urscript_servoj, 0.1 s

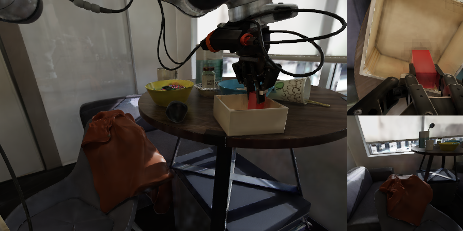R joints -21 31 -29 -76 18 117 -17, 571 -502 66, 16 -12 -98, 54 84 -2, 29. Camera 67 -609 209, 75 56 -36, 58 -81 -5
servoj([-0.3614, 0.5464, -0.4994, -1.3328, 0.3109, 2.0365, -0.2941])
rq_move(171)

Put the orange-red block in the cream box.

servoj([-0.3572, 0.5171, -0.4912, -1.3952, 0.3225, 2.0903, -0.3310])
rq_move(255)
